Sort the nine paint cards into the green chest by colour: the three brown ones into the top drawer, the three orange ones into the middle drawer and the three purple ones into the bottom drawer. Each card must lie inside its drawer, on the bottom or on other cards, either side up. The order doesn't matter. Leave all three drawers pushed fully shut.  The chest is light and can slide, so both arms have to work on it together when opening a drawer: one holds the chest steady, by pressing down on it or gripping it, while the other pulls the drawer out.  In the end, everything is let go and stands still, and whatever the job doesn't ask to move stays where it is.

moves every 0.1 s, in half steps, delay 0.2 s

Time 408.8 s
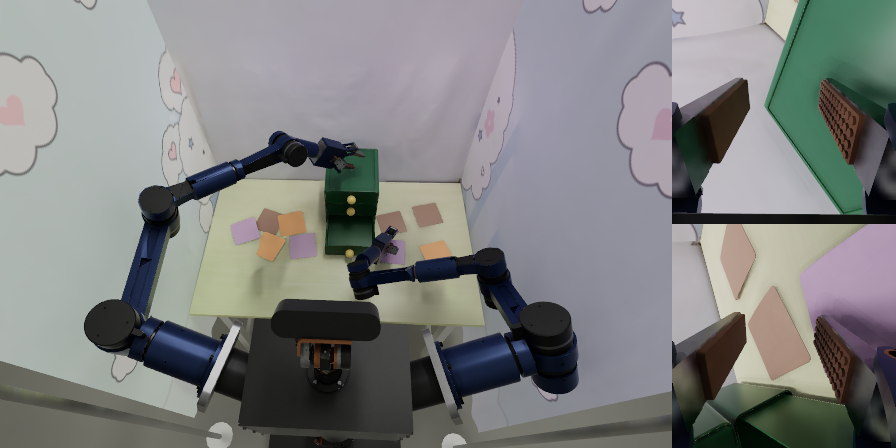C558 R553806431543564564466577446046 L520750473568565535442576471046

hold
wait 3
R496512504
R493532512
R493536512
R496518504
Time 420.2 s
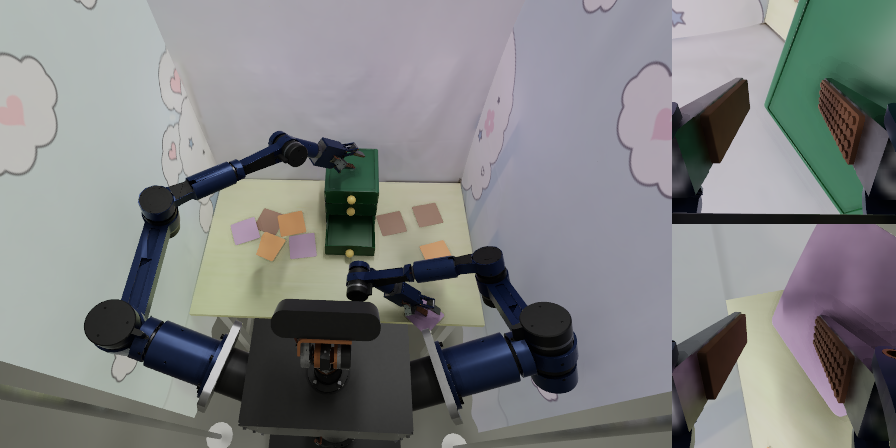C558 R580813360574564481438577517045 L520750473568565535442576471046

R504500492
hold
R500498500
R500494500
R500484500
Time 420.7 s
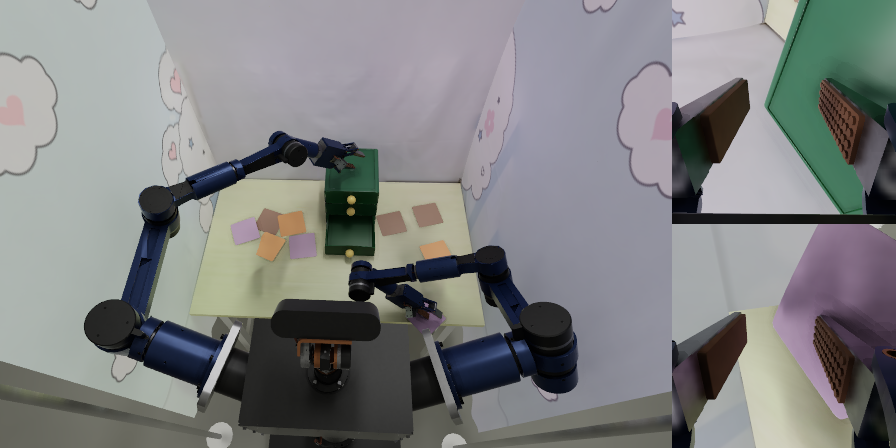C558 R581812358573564478439577519045 L520750473568565535442576471046

R500474500
R500472502
R500472502
R500480502
R500492502
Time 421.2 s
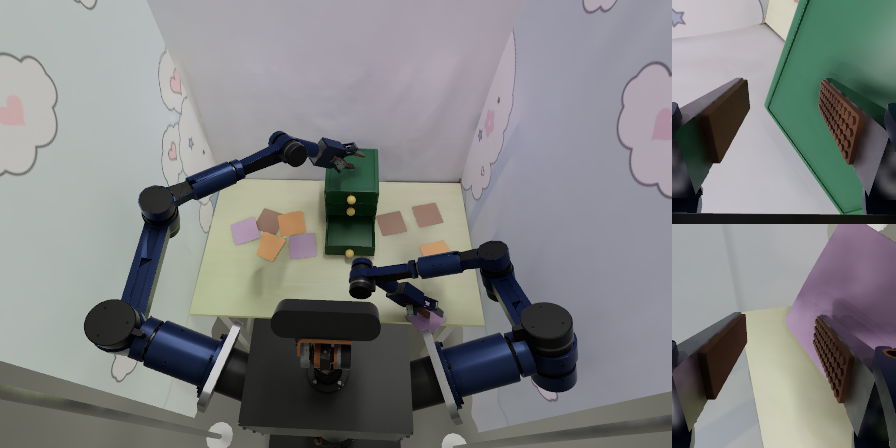C558 R581807357573564478438576519045 L520750473568565535442576471046

hold
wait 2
R496502502
R484510503500494496500
R468518502500486492500
R452520495497482488500
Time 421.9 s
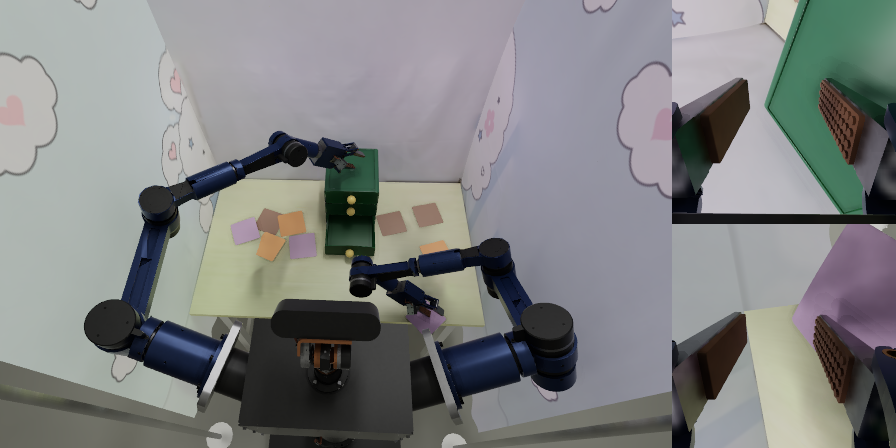C558 R580806358574564478439577519045 L520750473568565535442576471046

R441516485497480484500
R436510474497478484500
R440500465495480486500
R446490461495484486500
R456488466497486488500
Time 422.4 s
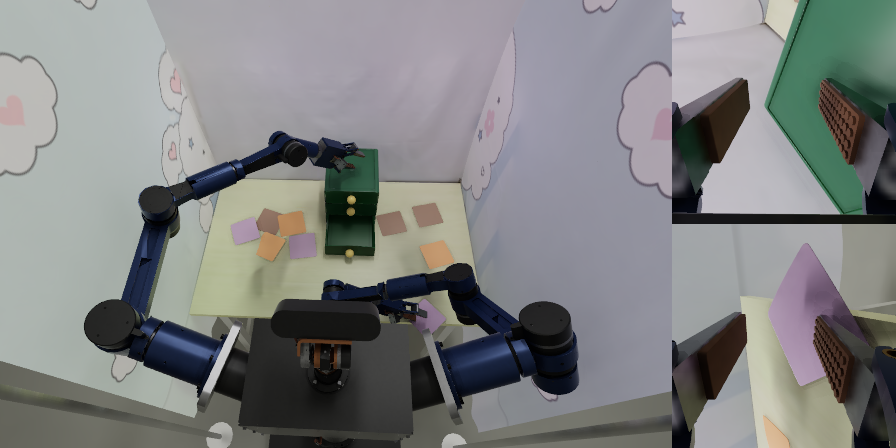C558 R567809356584553491447585507045 L520750473568565535442576471046

R473492477500492494500
R489496491
hold
hold
hold
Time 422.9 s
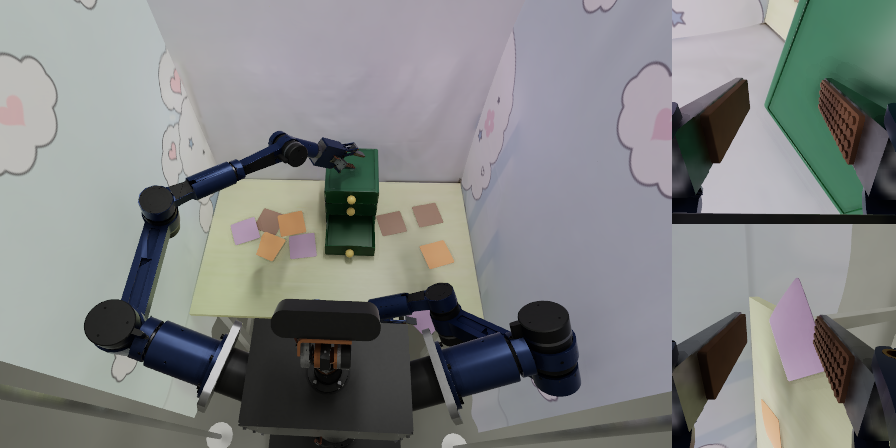C558 R559807350588547498453588502045 L520750473568565535442576471046

hold
R502512500
R502524500
R502528498
R500528498
R500526498
R502526498
R502526498
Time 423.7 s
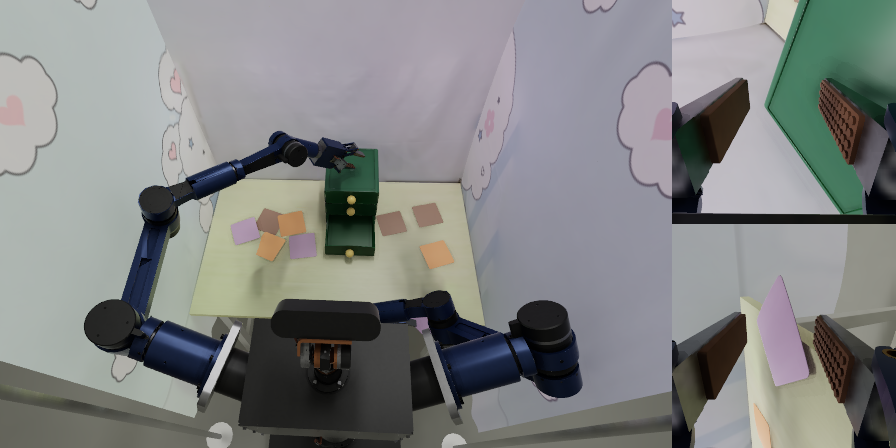C558 R560813350588547498453588502045 L520750473568565535442576471046

R500518498
R508514498
R518514497
R524508499
R528502500
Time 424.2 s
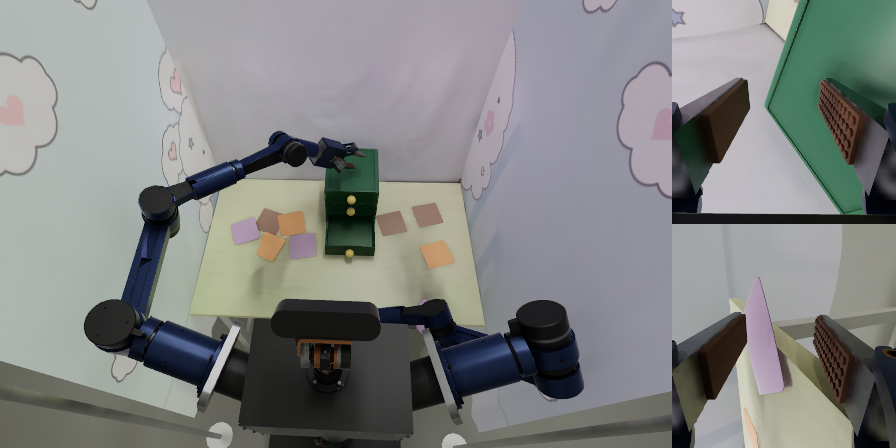C558 R562819350588547498453588502045 L520750473568565535442576471046

R530502500
R528502500
R528500500
R520500501
R518500499
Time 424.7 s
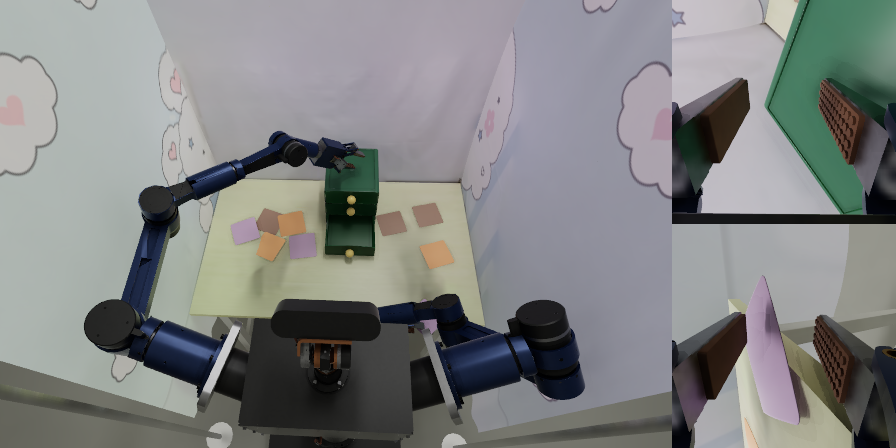C558 R569819350588547498453588502045 L520750473568565535442576471046

R518500499
R512498501500500500495
R504492500500500500495
R500486500500500500489
R500484502500500500489
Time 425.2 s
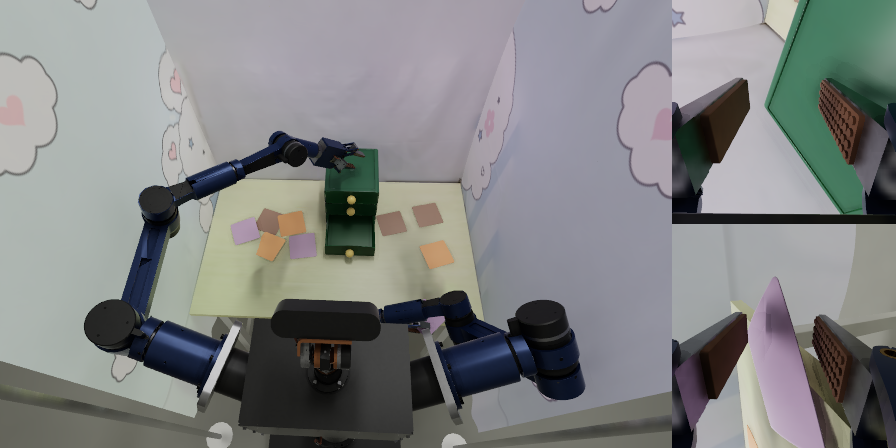C558 R573819350588547498453588502042 L520750473568565535442576471046

R502482502500500500489
R504478500500500500489
R506478502500500500489
R508478502500500500489
R510478501500500500490
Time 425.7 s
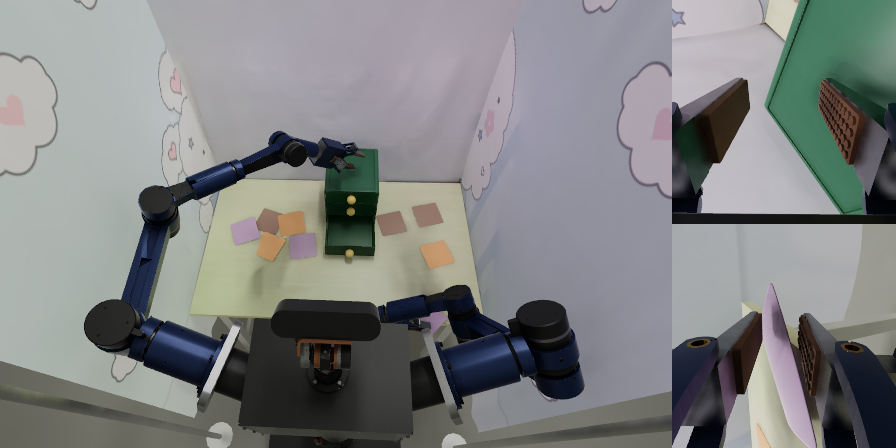C558 R573814349588547498453588502022 L520750473568565535442576471046

R510478501500500500491
R506476502500500500493
R502474502500500500495
R500472502
R500472500
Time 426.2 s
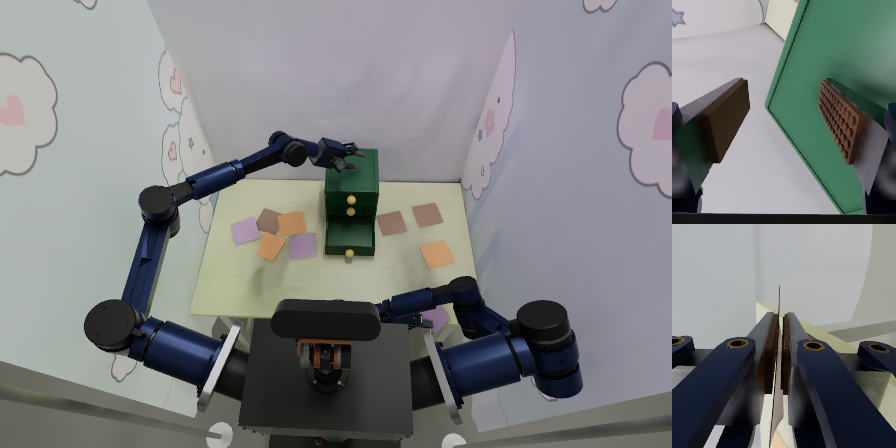C558 R575808349588547497453588501002 L520750473568565535442576471046

R500474502
R500486502
hold
hold
hold
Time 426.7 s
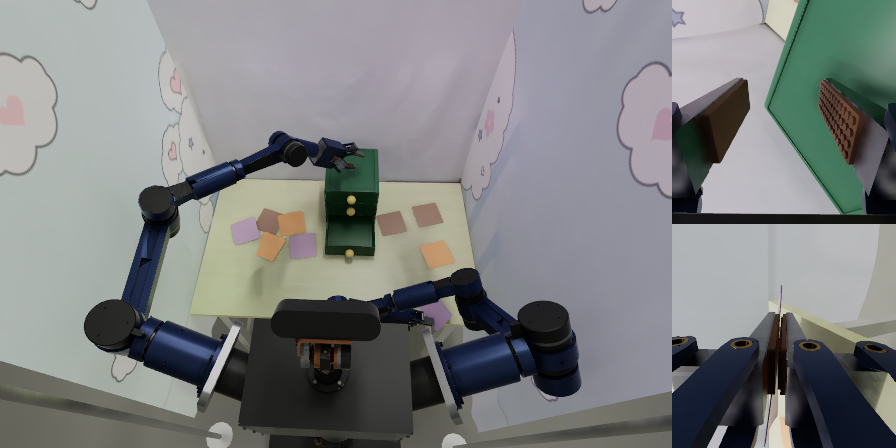C558 R575802350588547498453588501001 L520750473568565535442576471046

hold
R498498508500496502500
R496494534502488504500
R492488567504478506500
R487480593504468506500
R480466611506462504500
R473450620508458504500
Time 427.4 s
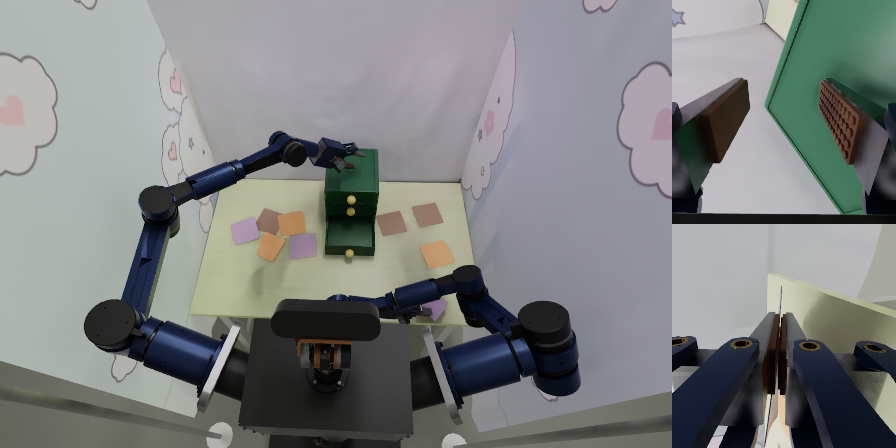C558 R574800360586549510451587496001 L520750473568565535442576471046

R467436622510454501500
R465424618512456495500
R464416604514458493500
R465416588514462491500
R470424568512470491500
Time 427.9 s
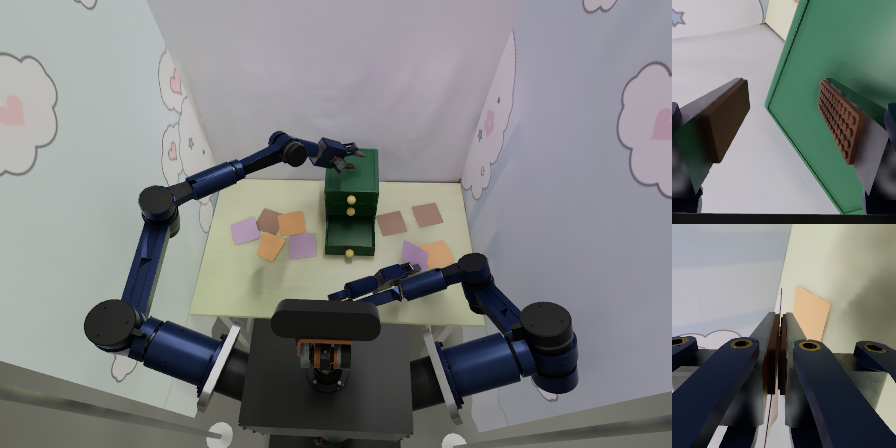C558 R565783392574546548456588483001 L520750473568565535442576471046

R477438547510480493500
R487462527506488496500
R494486508
hold
hold
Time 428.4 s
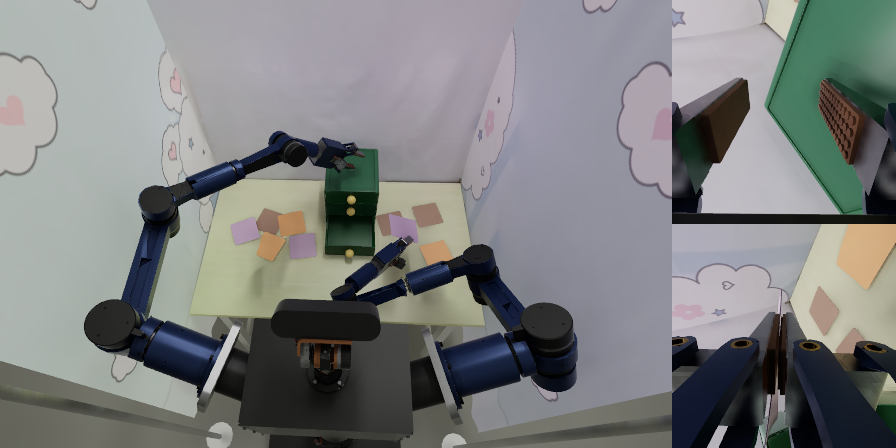C558 R559767406564537567465592482001 L520750473568565535442576471046

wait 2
R496506506498498500500
R483518519492488498500
R466530534484476497500
R450540545478468497500
R437542552476460495500
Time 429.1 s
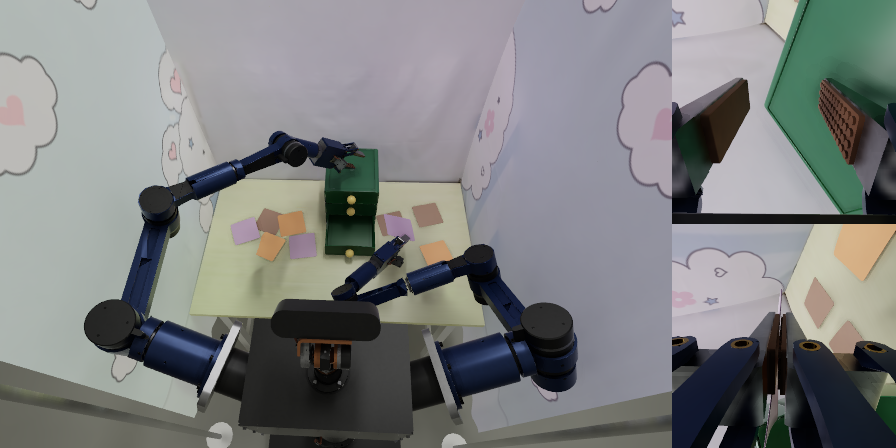C558 R555770409559540570468591475001 L520750473568565535442576471046

R425540554477452491500
R419536553479450489500
R418528547483450489500
R424520538487450489500
R433514528491456488500
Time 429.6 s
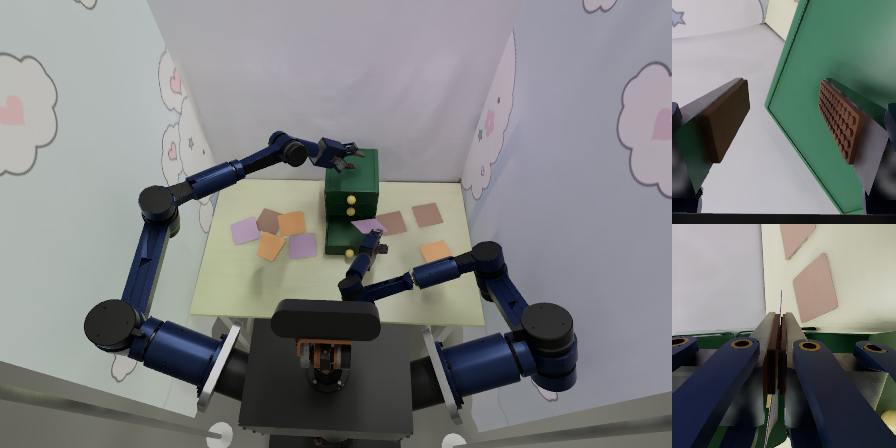C558 R535782423530554579493584445001 L520750473568565535442576471046

R449506519496468492500
R473504512498482496500
R492502504
hold
hold
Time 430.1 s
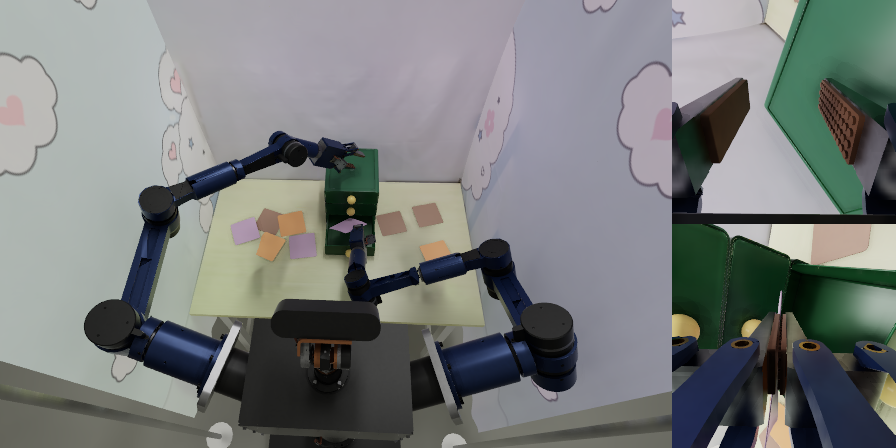C558 R521784429509557582517580442001 L520750473568565535442576471046

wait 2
R500508508498500500500
R503516518
R503518520496500500500
R503520518
R505518520496502500500
R503518518
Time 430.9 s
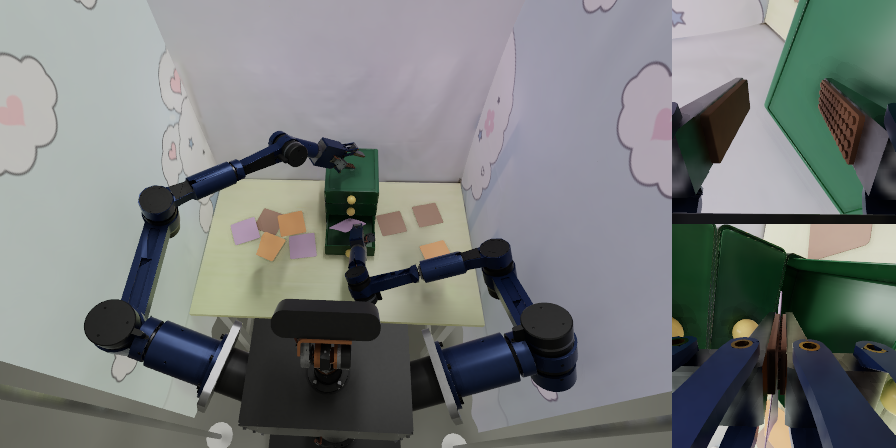C558 R521788432508559580517578441001 L520750473568565535442576471046

R503518520496500500500
R503514512
R503512512
R503518518496500500500
R503520518
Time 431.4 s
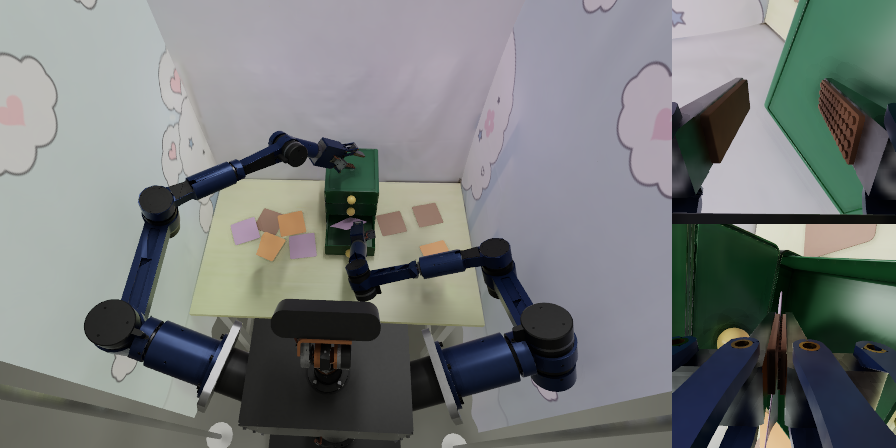C558 R522792437508562578517577438001 L520750473568565535442576471046

R503518518496500500500
R503520518
R503520518496500500500
R501510512
R500506508
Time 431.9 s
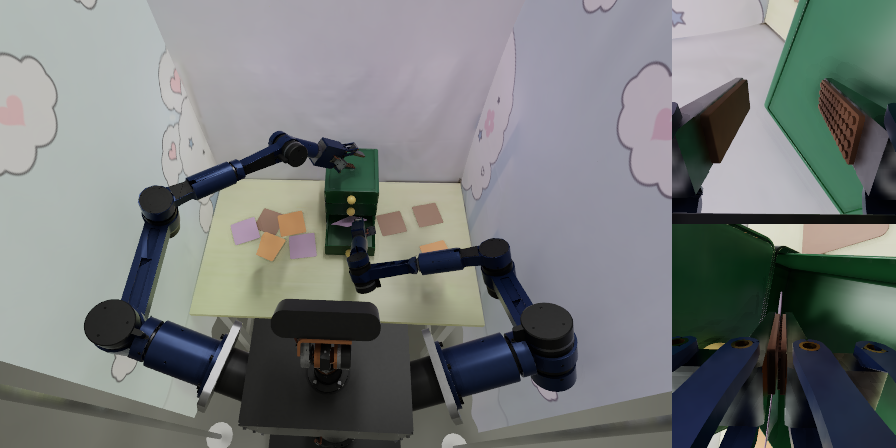C558 R523797442508565576517574435001 L520750473568565535442576471046

R501510510
R500506506500500500540
R502502500500500500540
R500500500500500500533
R500500500500500500514
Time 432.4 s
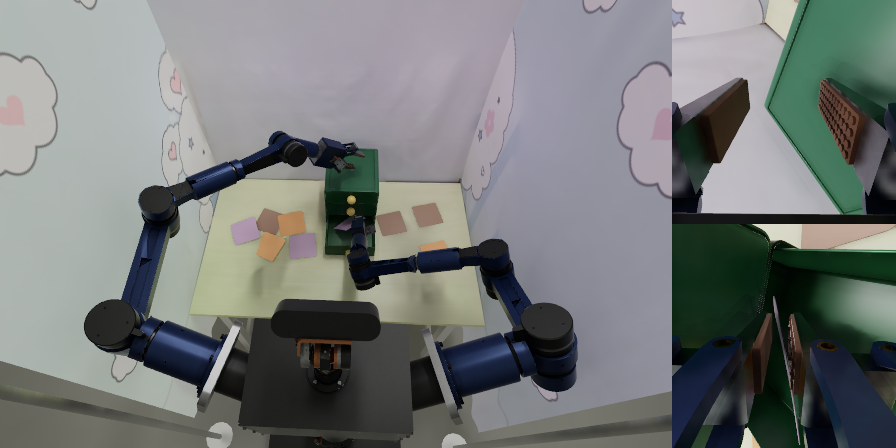C558 R523799444508565575516574435021 L520750473568565535442576471046

R500500500500500500505
hold
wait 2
R498494492
R499488486
R499486484
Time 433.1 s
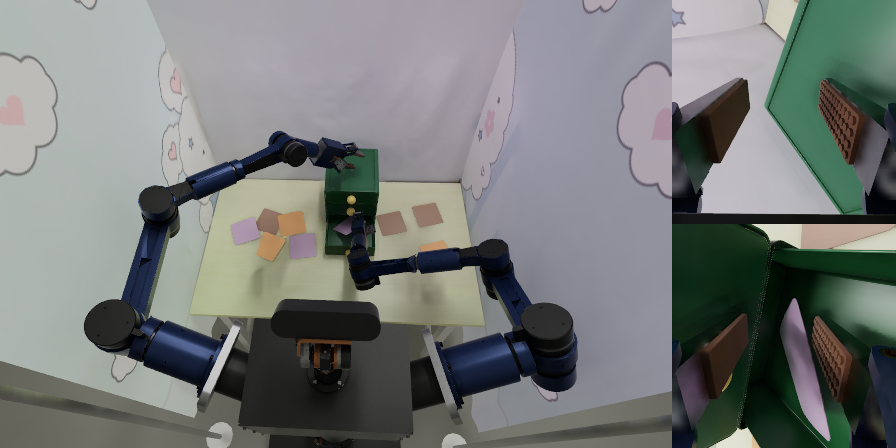C558 R523799443508565575517574435044 L520750473568565535442576471046

R499486484
R497480488502500500509
R500474494506500500509
R500476496506500500506
R500484496504500500494
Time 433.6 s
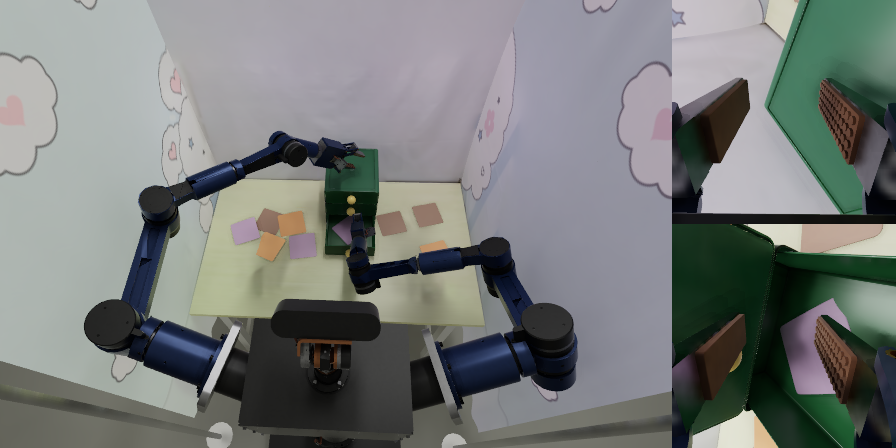C558 R522795440508564576517574435048 L520750473568565535442576471046

R498484498504500500495
R500492498502500500495
hold
hold
hold
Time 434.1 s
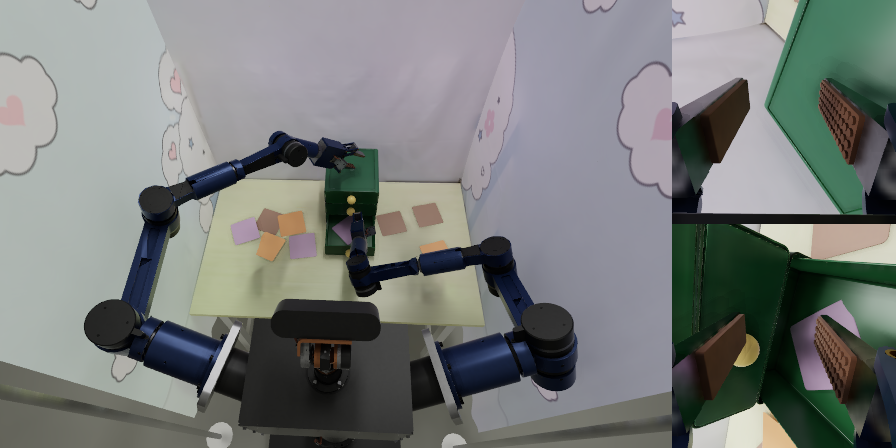C558 R522791439508562578517576438046 L520750473568565535442576471046

R518496505504506494500
R559490509509518483500
R582484505511526475500
R564486498509522479500
R522496497504508492500
hold
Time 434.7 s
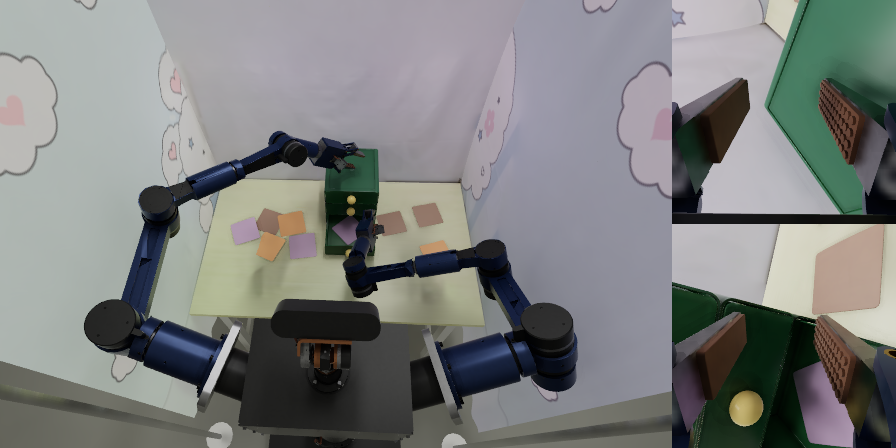C558 R535788440527554580519578441046 L520750473568565535442576471046

hold
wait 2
R533492512504508494500
R616468540513530477500
R705434553520554457500
R748404532521566447500
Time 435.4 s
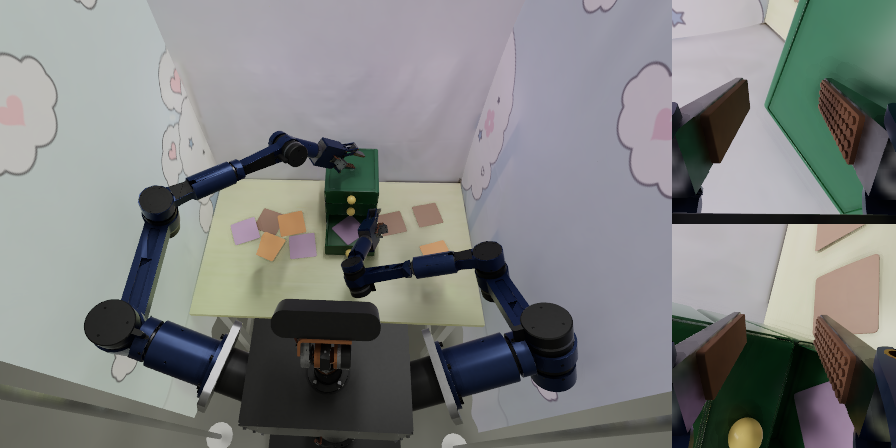C558 R544786442538549579519579442046 L520750473568565535442576471046

R738388495519570449500
R687396470516562457500
R608432470511538473500
R535476488504514492500
R506496500
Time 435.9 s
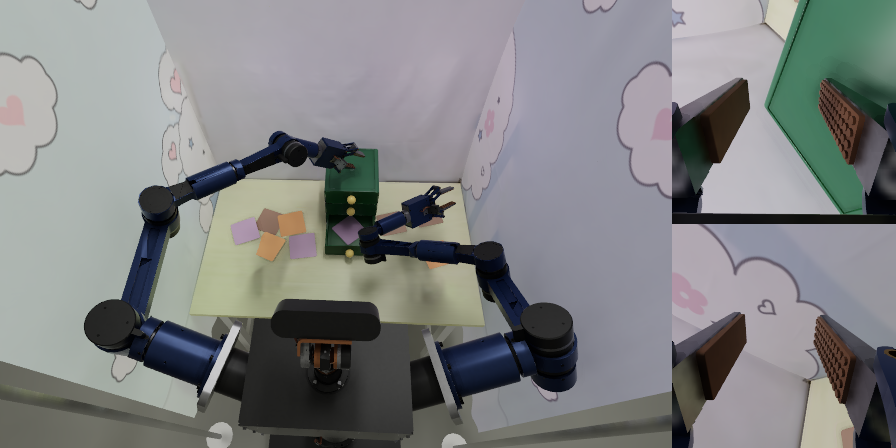C558 R601761444588509546521580443046 L520750473568565535442576471046

hold
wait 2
R529466488507512490500
R585394451526540466500
R607350416537556452500
R570386422528544462500
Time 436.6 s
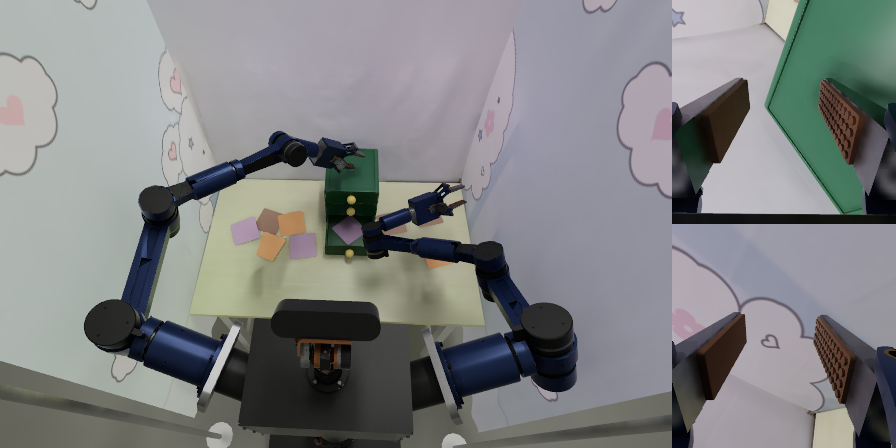C558 R609752440594497534522581446046 L520750473568565535442576471046

R522456467511518485500
R504494496
hold
hold
hold
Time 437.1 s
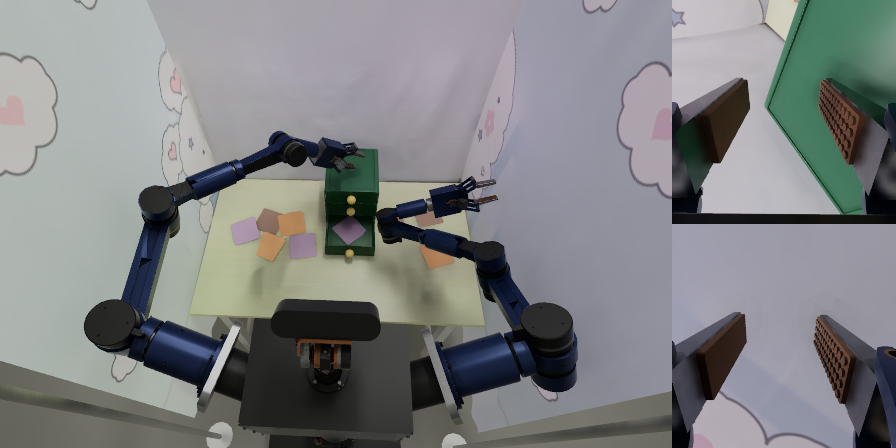C558 R621733428596473507527584453046 L520750473568565535442576471046

L498500500
L490504505496496502500
L481508513494490504500
L473510520494484506500
L465510524494480506500
L460508528494478506500
L456506533494474508500
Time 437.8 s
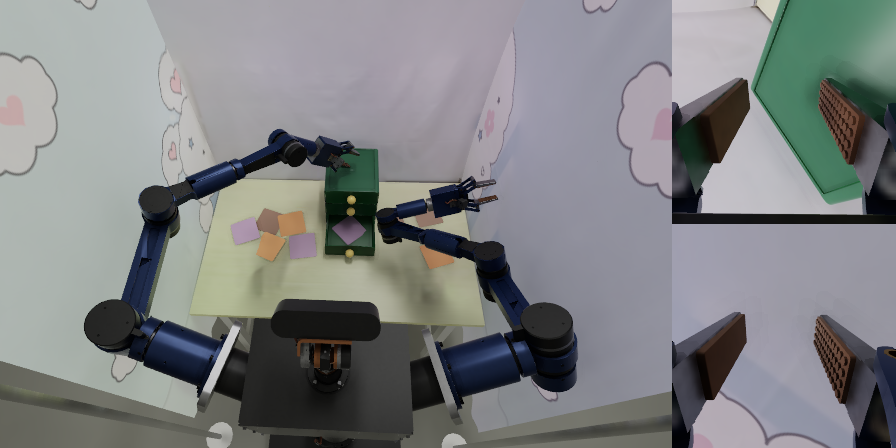C558 R621733428596473507527584453046 L515751477562568539443573462046

L454502537496472506500
L454496537500472504500
L452492537500472504500
L456490537502474504500
L462488534502476502500
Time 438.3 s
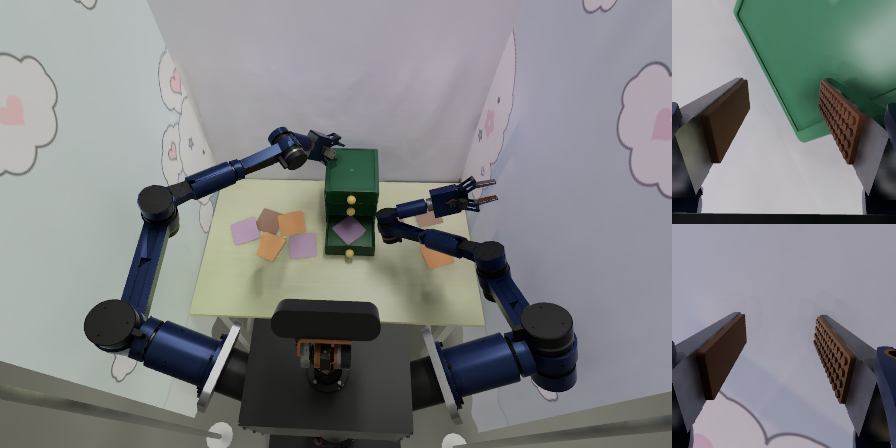C558 R621733428596473507527584453046 L502752487546573551452568445046

L469488526502480500500
L479488519504484500500
L487492511502492500500
L494498504
hold
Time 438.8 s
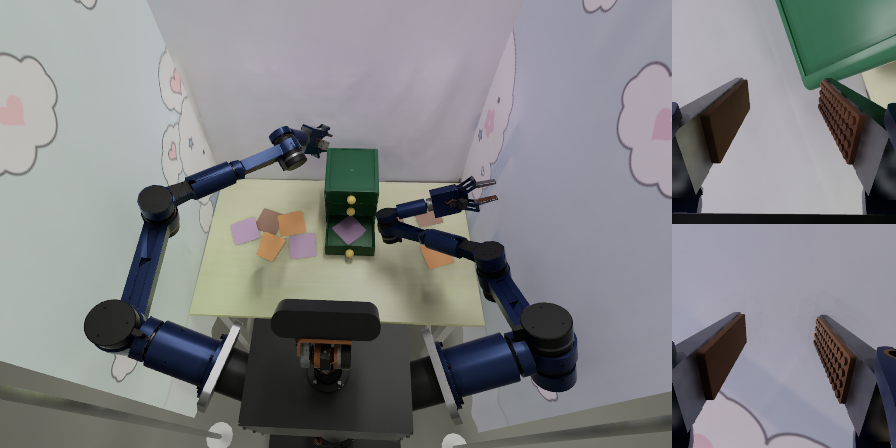C558 R621733428596473507527584453046 L493749494535572560463569438046

hold
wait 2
L496510498500498502500
L481536491496492504500
L463572484490484509500
L449600477489478513500
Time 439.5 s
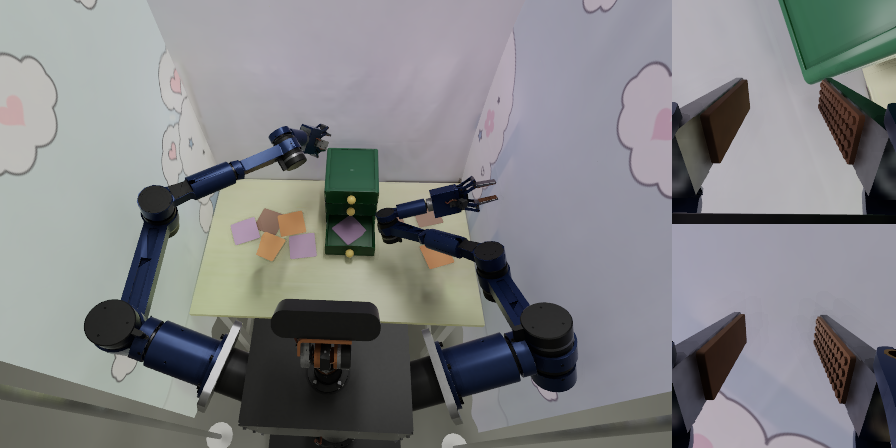C558 R621733428596473507527584453046 L492750494532573561464569437046

L434616468489472517500
L422624460489468519500
L417622455491464519500
L411616451497462518500
L413604447503462518500
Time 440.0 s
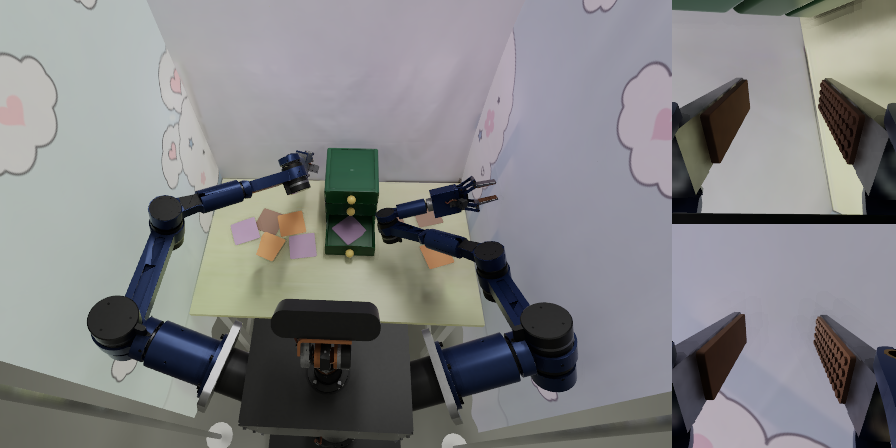C558 R621733428596473507527584453046 L474778486505581558475557422046

L419588444507462516500
L429572446511466513500
L439556451513470511500
L449544455514476507500
L464530464514482505500
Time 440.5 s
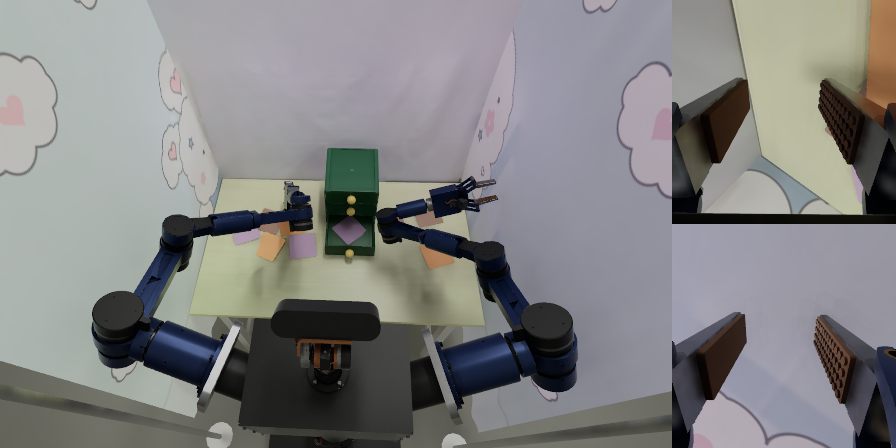C558 R621733428596473507527584453046 L451801473472576559496561421046

L474520471510486503500
L487512483506492502500
L496506494
hold
hold
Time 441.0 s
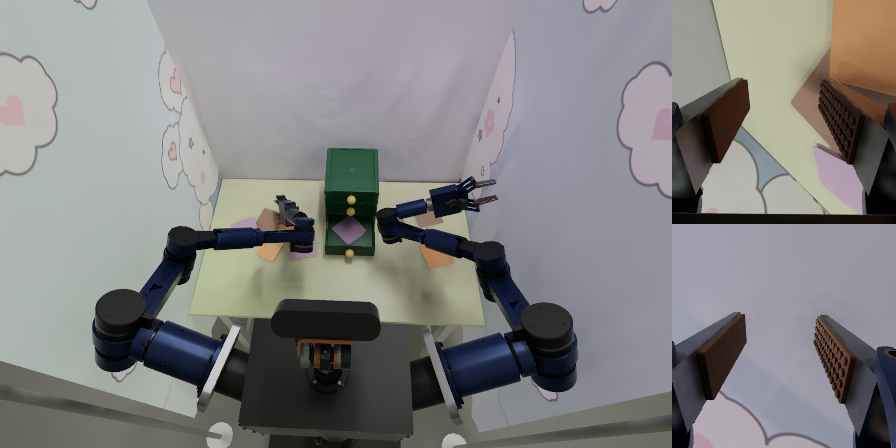C558 R621733428596473507527584453046 L444807465461568562504568427046

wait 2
L517502485502502498500
L557506449510506491500
L599508408515512481500
L618502385517514475500
L606492390515512473500
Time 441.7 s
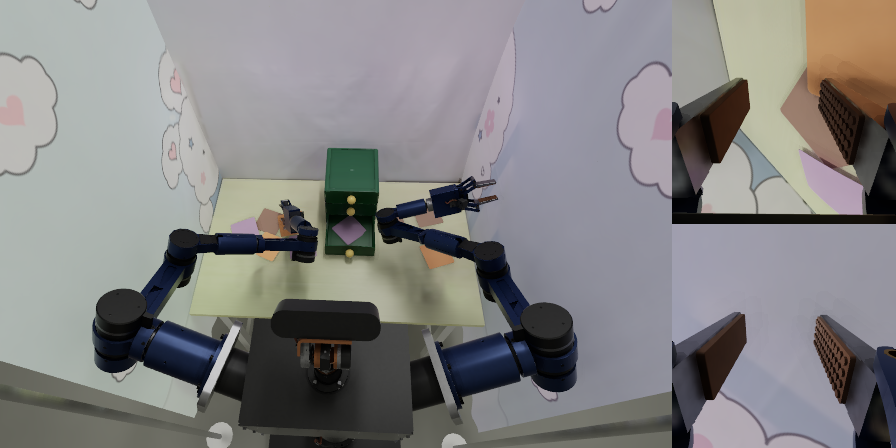C558 R621733428596473507527584453046 L452808458466566567506572431046

L572490424509508479500
L526498470502504492500
L504502496
hold
hold
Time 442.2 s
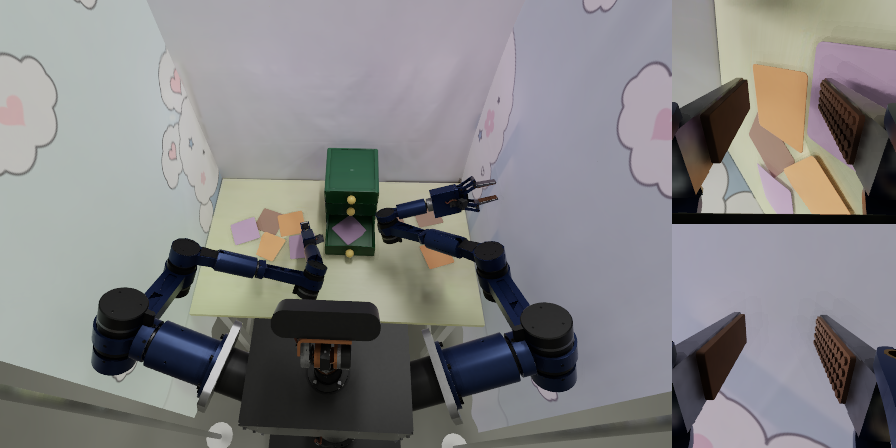C558 R621733428596473507527584453046 L472806439483565574513576437046

hold
L500510504
L499532514
L495536516
L496518504
hold
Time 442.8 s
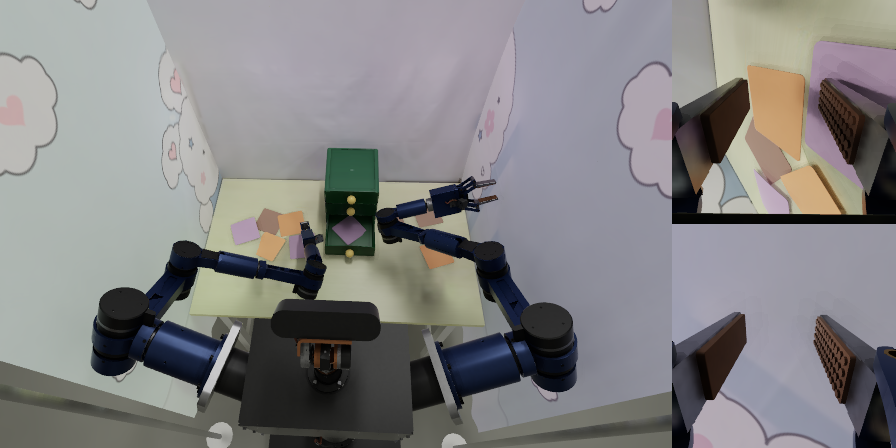C558 R621733428596473507527584453046 L471810441483565574513576437046

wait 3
L500500498
L500502494
L500502494
L502502494
L502502494
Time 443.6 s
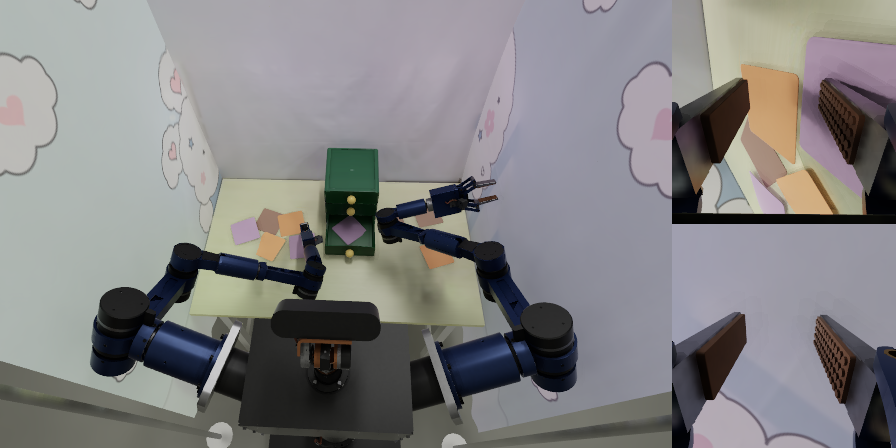C558 R621733428596473507527584453046 L470812441483565574513576437046

L502502494
L500502494
L500502494
L500502496
L502502496
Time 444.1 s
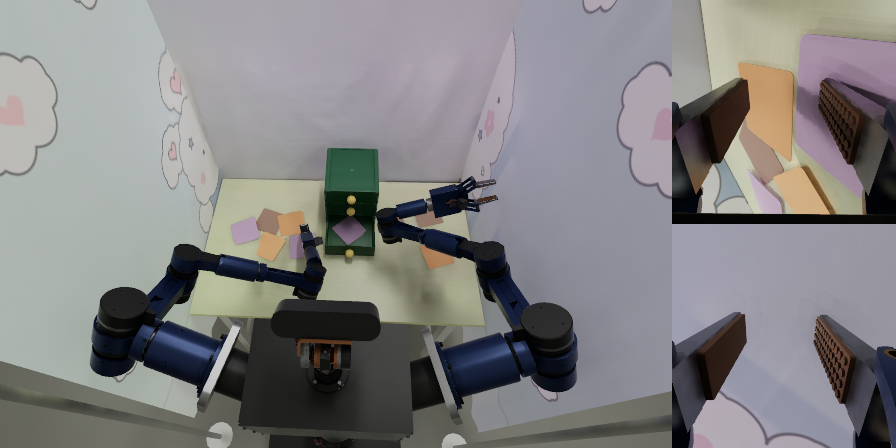C558 R621733428596473507527584453046 L470812440482564574513576437046

L502502494
L500502496
L500502496
L500500494
L502502494
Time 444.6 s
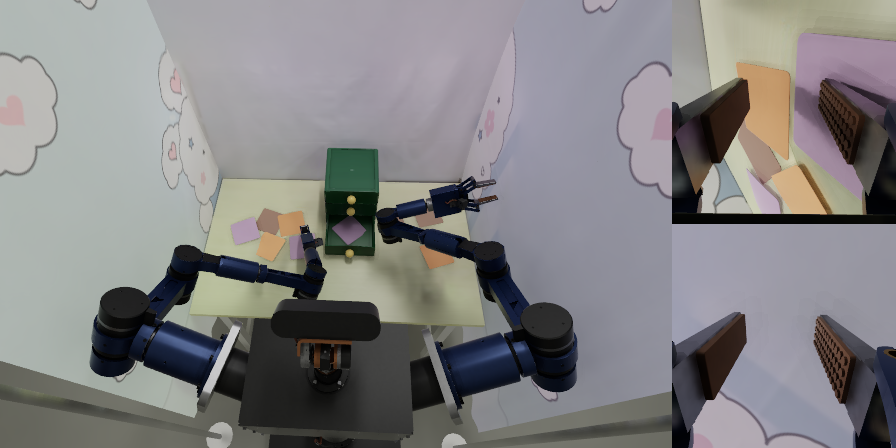C558 R621733428596473507527584453046 L471813439483564575513577437046

L502502496
L500502496
hold
hold
hold
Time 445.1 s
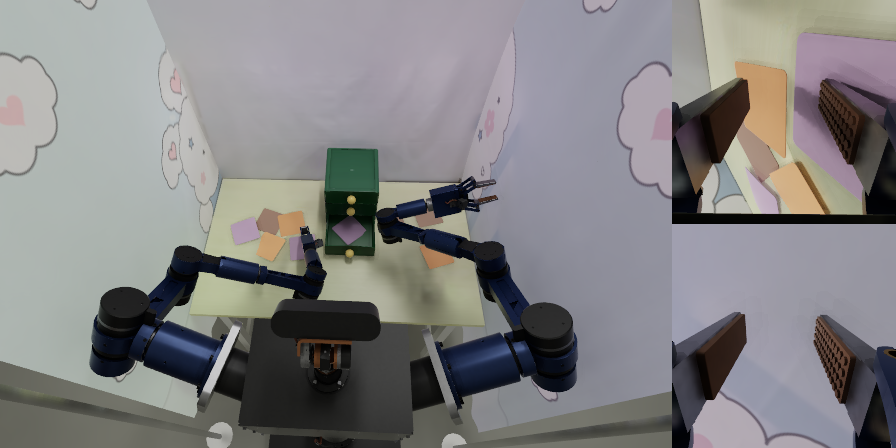C558 R621733428596473507527584453046 L471813438482564575513577437046

hold
L497500488500496500500
L497500478500494500500
L499502474500494500500
L499502474500494500500
L497502474500492500500
L493500474500488500500
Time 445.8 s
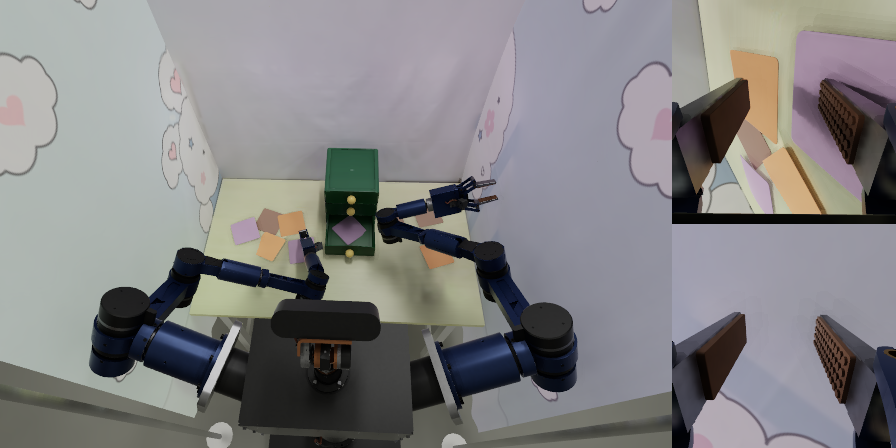C558 R621733428596473507527584453046 L469813433479564574516577438046

L492500472500488498500
L495500476500490498500
L491500476500488500500
L491500474500488500500
L491502474500488500500
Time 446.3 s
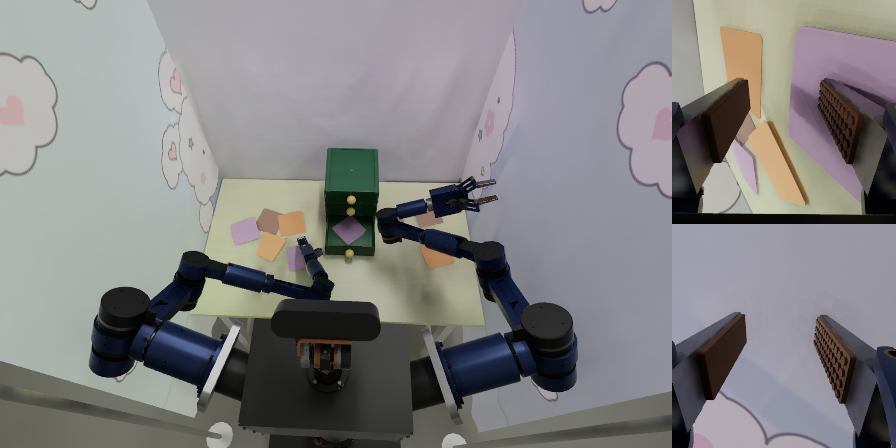C558 R621733428596473507527584453046 L468813426472564571523577440045

L489502475500488500500
L495500484500492500500
L495500484500492500500
L489500479500488500500
L487500477500488500500
